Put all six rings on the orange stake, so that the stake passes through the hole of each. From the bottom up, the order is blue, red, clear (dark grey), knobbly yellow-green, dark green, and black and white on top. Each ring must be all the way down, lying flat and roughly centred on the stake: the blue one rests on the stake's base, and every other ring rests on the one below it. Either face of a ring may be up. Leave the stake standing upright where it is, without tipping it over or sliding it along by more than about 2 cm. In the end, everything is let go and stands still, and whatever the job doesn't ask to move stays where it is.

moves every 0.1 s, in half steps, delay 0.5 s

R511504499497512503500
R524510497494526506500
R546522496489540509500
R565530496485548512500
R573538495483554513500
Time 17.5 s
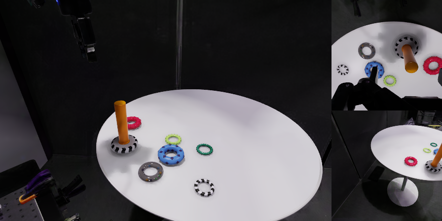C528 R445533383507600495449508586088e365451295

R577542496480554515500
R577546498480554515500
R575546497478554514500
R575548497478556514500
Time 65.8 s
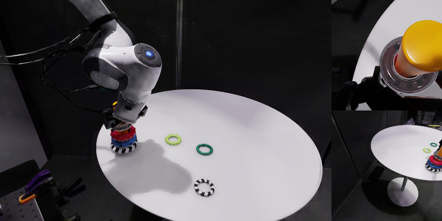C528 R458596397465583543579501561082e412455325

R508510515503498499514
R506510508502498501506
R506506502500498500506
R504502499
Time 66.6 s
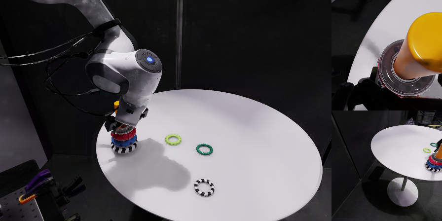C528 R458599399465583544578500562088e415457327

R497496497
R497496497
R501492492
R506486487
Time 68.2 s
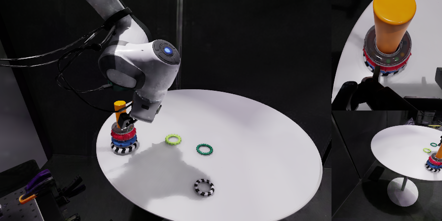C528 R472592395468583545579497562082e417457325

R562548523499500508500
R564552523499500508500
R561552525497500509500
R559550524497500509500
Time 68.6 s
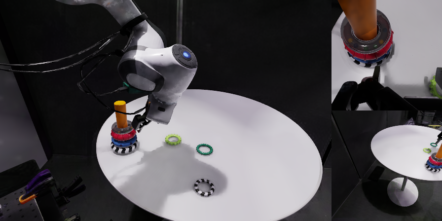C528 R482596398467583545578497562082e425463328

R554546522497498508500
R542538518499498508500
R535532514499500508500
R528526509497500508500
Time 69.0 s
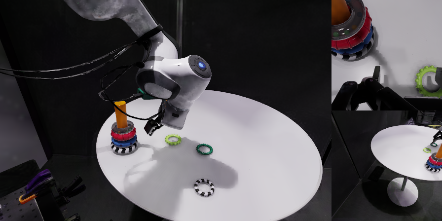C528 R491603402467583545578497562082e434470331

R525522506497500508500
R520520504497500508500
R518518504497500508500
R516518501497500508500
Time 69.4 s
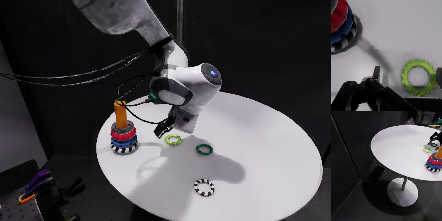C528 R499609405467583545578497562082e440477334

R515518501497500508500
R513516500497500508500
R509512499497500508500
R503510497496500507500
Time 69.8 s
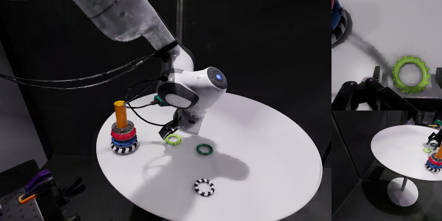C528 R502611407467582546578497562082e443481335

R502506494496500507500
R498506493496500507500
R498504493497500508500
R496506492497500508500
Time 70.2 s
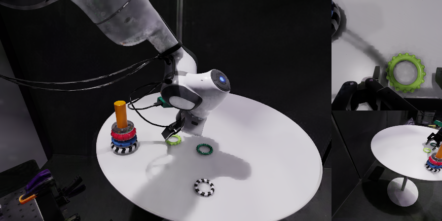C528 R505613408466582546578497562082e445484336

R498506493
R499504496
hold
hold
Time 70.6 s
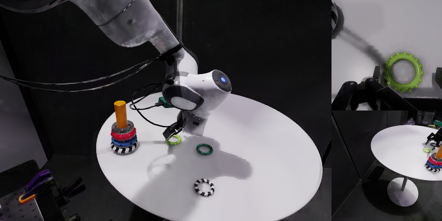C528 R506613408466582546578498562082e445485336

R499498502
R499496504
R499498504
hold
